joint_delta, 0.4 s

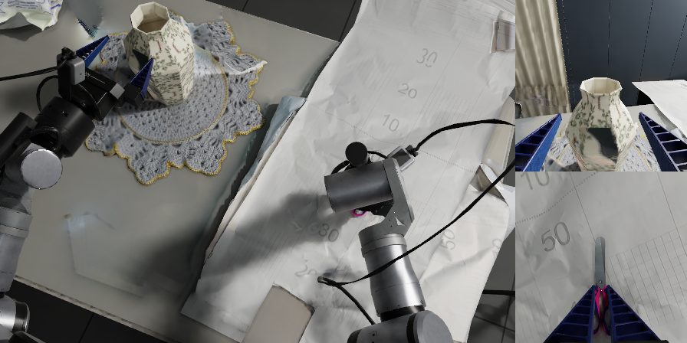R joints -76 -10 41 -36 -32 71 -26, 571 -76 24, 41 -12 -90, -41 -91 -7, 18. L joints -4 43 20 -95 87 19 131, 542 457 255, 100 -7 0, -7 -100 2, 102. Camera 150 -7 1053, 32 16 -93, 43 -90 0

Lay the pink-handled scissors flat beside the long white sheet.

R500488504474492521507482 L500500500500500500500501
